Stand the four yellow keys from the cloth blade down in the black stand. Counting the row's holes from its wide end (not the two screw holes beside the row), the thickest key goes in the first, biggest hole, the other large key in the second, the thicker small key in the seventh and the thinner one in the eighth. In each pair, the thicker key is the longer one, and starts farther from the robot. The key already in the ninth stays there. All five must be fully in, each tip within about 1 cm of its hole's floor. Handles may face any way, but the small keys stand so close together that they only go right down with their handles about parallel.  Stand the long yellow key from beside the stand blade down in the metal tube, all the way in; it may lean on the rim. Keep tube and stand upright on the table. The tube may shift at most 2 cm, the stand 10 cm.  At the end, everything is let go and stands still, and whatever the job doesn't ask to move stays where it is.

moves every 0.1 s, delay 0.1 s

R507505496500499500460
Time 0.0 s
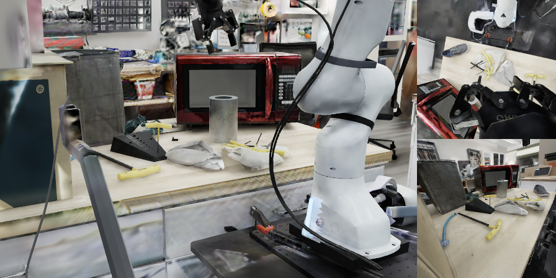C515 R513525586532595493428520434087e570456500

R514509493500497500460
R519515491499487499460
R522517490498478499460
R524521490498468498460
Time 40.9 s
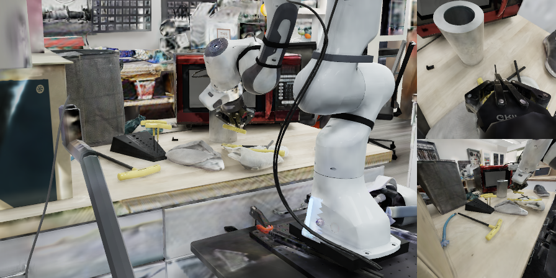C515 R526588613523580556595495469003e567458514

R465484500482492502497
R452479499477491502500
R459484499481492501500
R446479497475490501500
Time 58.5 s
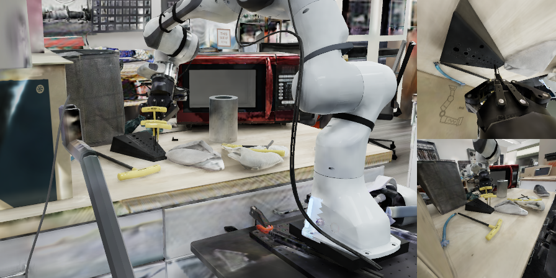C515 R460586596489581443598499479003e542487553

R487502504498502503497
R487501504498502503497
R488502504498502503497
R489502504498502502497
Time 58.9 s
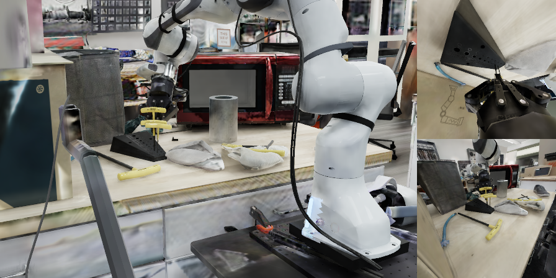C515 R459586596488581443598499478003e542487554

R492502503
R495501502
R498500501
hold
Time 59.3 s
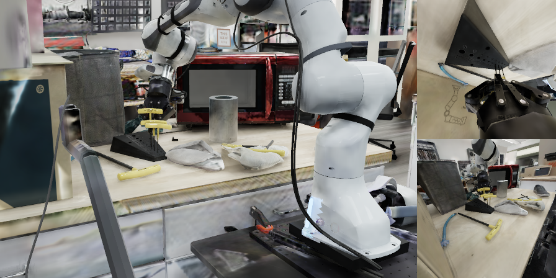C515 R456588597486580442597500477003e541489555

R502497500
R503497499
R503498498
R503498498
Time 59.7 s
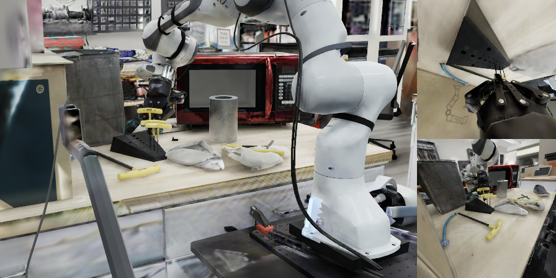C515 R456587598485580442597501476003e541490556

R503499497
R503499497
R502499498
R502499499
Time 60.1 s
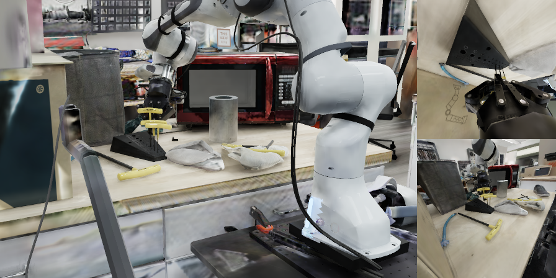C515 R456587597485580442597501476003e541490556

R502499499
R502499499
hold
hold
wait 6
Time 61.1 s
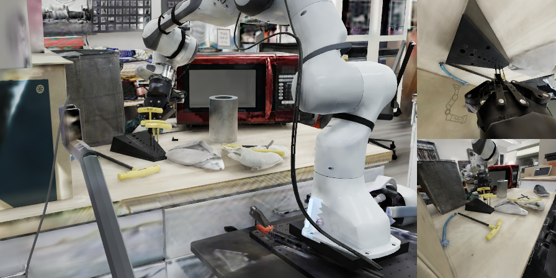C515 R456587597485580441597501477003e542489555

hold
hold
hold
hold
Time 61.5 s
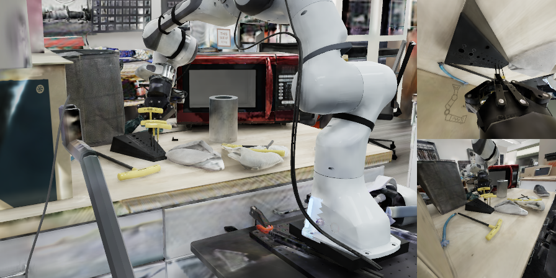C515 R456587597486580441597500477003e542489555

hold
R499502501
R499503500
R499504500
R499505500
R499505500
R499506500
R499506500
R499505500
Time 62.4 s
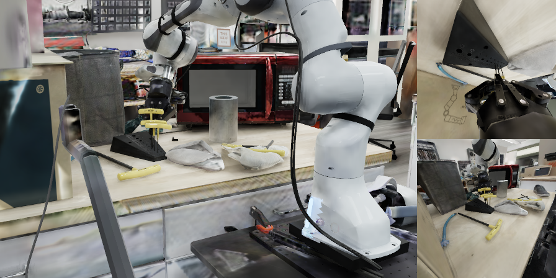C515 R457588596486579441597500477003e542489555

R500505500
R500504499
R501503499
R501503499
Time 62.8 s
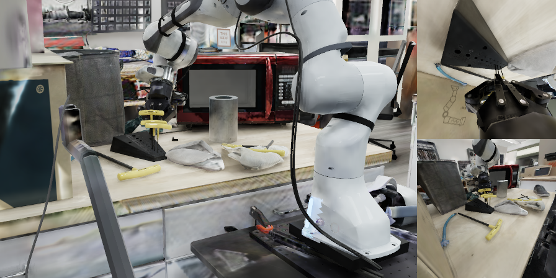C515 R457589595486579441597499477003e542489555

R500503500
R499504501
R498504502
R497505503
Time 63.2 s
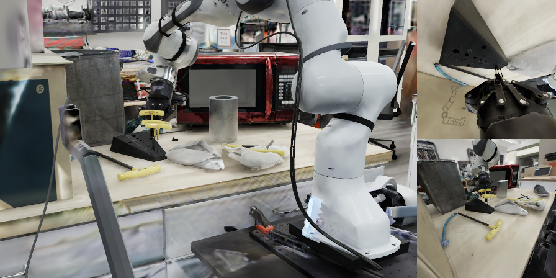C515 R458589595486580441597499476003e542488555

R497505503
R497505503
R497505503
R497505503
R497505503
R497505503
R497505503
R497505503
R497500502
R497496501
R495495504
R493495507
R493495506
R494495505
R495496503
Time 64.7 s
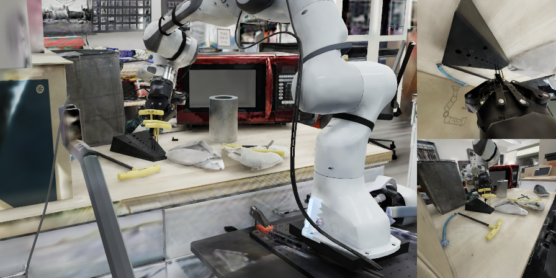C515 R457588596486580442597500476003e542488555

R495497502
R496498501
R497499500
R498500499
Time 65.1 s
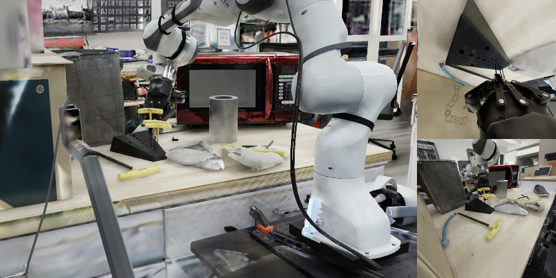C515 R456587597485581443597501476003e542489555

R500500498
hold
hold
hold
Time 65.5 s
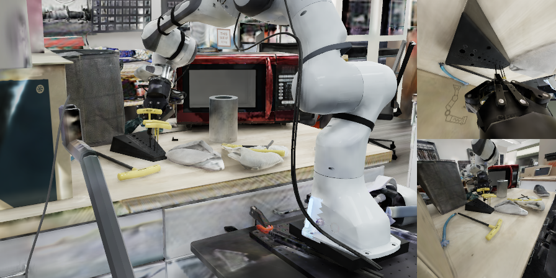C515 R455588597485580442597501477003e541490556

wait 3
R502500500
R502501499
R502502499
R503504499
R503505498
R503506498
R504506497
R504506496
R505505496
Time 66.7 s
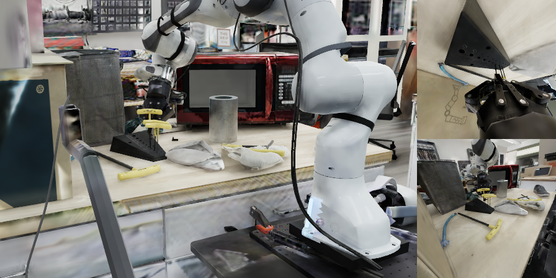C515 R456588597486580441597500477003e541490556

R505505496
R505505496
R506505495
R506506495
R505506496
R505507496
R504507497
R504507497
R504507497
R504507497
R504507497
R504507497
R504507497
R504507497
R504507497
R505506500
R506505502
R508505504
R510505505
R511505505
R512505505
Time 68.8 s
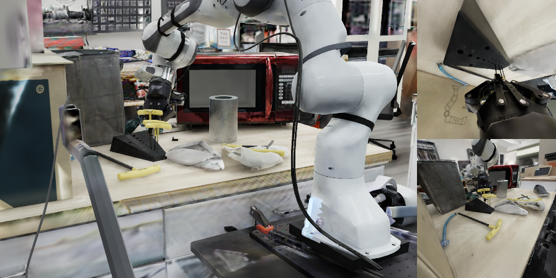C515 R456588597486579441597500477003e541490556

R507505503
R502505501
R501504500
R499504499
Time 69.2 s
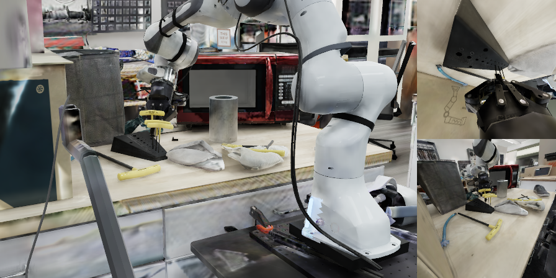C515 R457589597486579441597500476003e542490556

R497505498
R497505498
R497504499
R498504500
R498504500
R498504500
R498504500
R499503500
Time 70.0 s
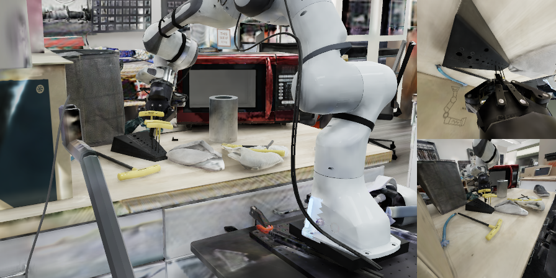C515 R457590596486579441597500476003e542490556

hold
hold
hold
hold
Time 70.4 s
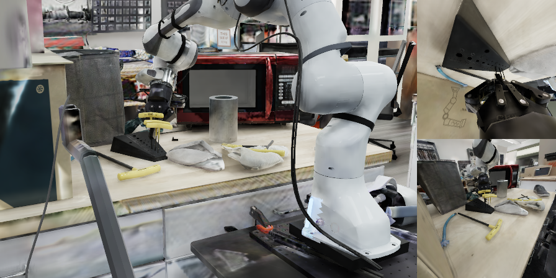C515 R457591596486580441597500477003e541490556

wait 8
R501502500501500500497
R501505500
R501508499
R500510499500499501497
R500508499
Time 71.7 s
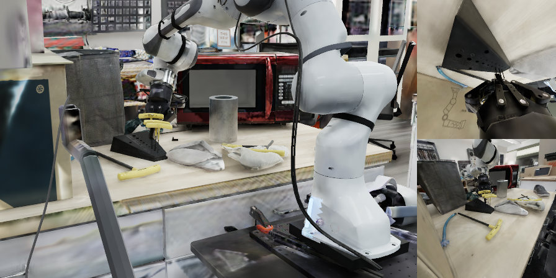C515 R457592597485581443597501477003e542490556

R500508499
R500508499
R500507500
R500506500
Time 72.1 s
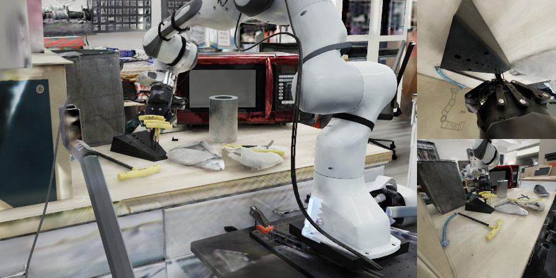C515 R457593596485581443597502477003e541490556

R500505500
R500505500
R500505500
R500505500
R500505500
R499504500
R499503501
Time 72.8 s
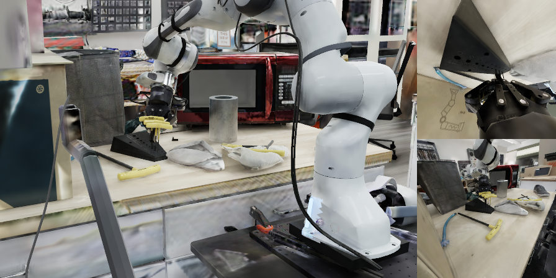C515 R457594596485581443597502478003e541490556

R499502501
hold
hold
R499501501499500500514
R499501501499500500510
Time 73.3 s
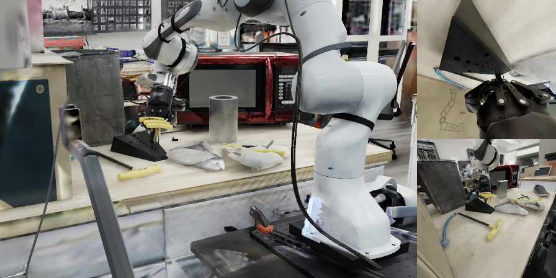C515 R457594596486580442597502478004e541490556

R499501501499500500509
R499499502
R499496502
R500494501
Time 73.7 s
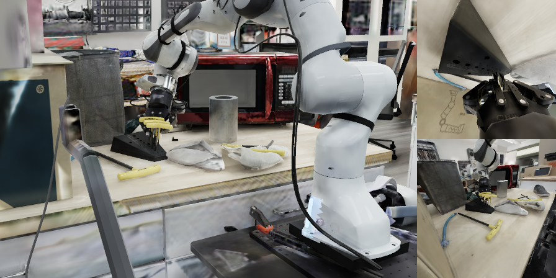C515 R457596596485580442597501477014e541491557

R501494499
R501496498
R502497498
R502498498
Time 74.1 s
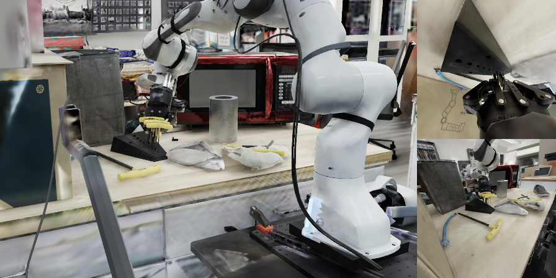C515 R456595597485580442597502478014e541492557

R501499498
R501499499
R503496505502501500500
R504493511503501499500
R505486516508501498500
R506479518512500497500
